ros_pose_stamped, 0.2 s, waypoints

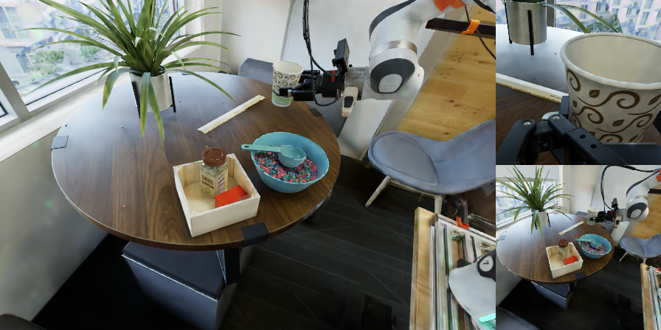R 669 -153 99, 94 22 -26, 25 -97 9, 76. Camera 424 514 401, 32 -66 -67, -85 -52 10
pose: {position: {x: 0.6688, y: -0.1527, z: 0.0993}, orientation: {x: -0.782, y: -0.126, z: -0.609, w: 0.040}}
gripper: {position: 0.0764}

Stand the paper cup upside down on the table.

pose: {position: {x: 0.6458, y: -0.1438, z: 0.0974}, orientation: {x: -0.713, y: -0.299, z: -0.628, w: -0.087}}
gripper: {position: 0.0768}
